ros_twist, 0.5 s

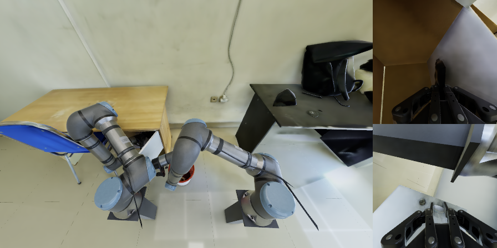R 183 363 -224, -31 92 -24, -35 12 93, 32. L 590 446 -333, 78 -39 -49, -44 22 -87, 9. Camera -111 -2 548, 70 5 -72, 4 -100 -3

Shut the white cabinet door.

right_twist: {linear: {x: 0.000, y: 0.000, z: 0.000}, angular: {x: 0.00, y: 0.00, z: 0.00}}
right_gripper: {position: 0.000}
left_twist: {linear: {x: -0.001, y: 0.000, z: 0.000}, angular: {x: 0.00, y: 0.00, z: 0.00}}
left_gripper: {position: 0.048}
